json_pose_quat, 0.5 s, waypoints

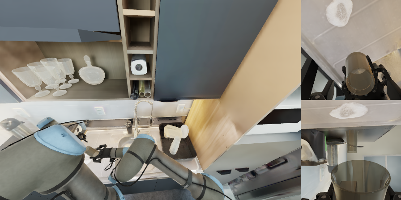R 450 434 159, 8 98 -18, -100 9 0, 65. L 458 477 270, -3 -35 -94, 87 -47 15, 78. Camera 51 4 1042, 78 -8 -62, -8 -100 3
{"right": {"position": [0.450, 0.434, 0.159], "rotation": [0.471, -0.518, 0.567, 0.435], "gripper": 0.065}, "left": {"position": [0.458, 0.477, 0.270], "rotation": [0.145, 0.852, 0.493, -0.099], "gripper": 0.078}}

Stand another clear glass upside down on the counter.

{"right": {"position": [0.450, 0.435, 0.159], "rotation": [0.471, -0.517, 0.567, 0.434], "gripper": 0.024}, "left": {"position": [0.452, 0.450, 0.223], "rotation": [0.151, 0.851, 0.492, -0.104]}}
